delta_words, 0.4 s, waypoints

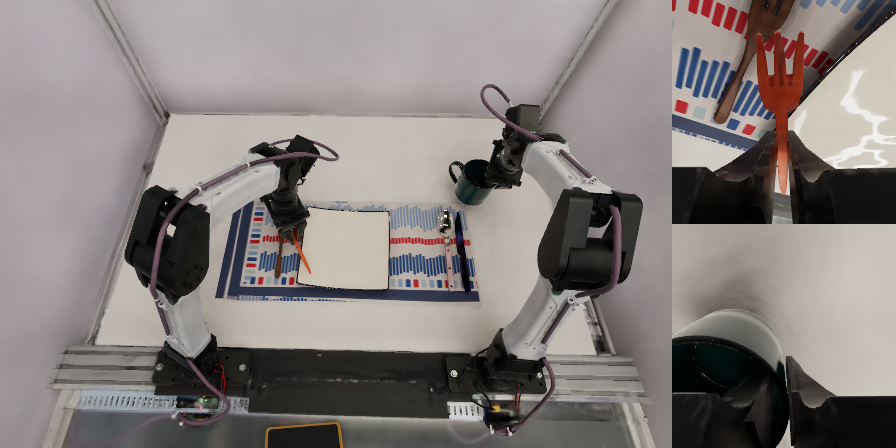R 387 751 552, 21 85 48, 93 -2 -37, 8. L -106 772 413, -6 100 4, 90 4 44, 6. Camera 842, -1 87 50, 100 1 0

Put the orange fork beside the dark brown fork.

R left 91 up 14 near 72 tipaway 1 cw 14 tipright 2 close 8 L left 65 down 18 away 34 tipaway 3 cw 29 tipright 2 close 6
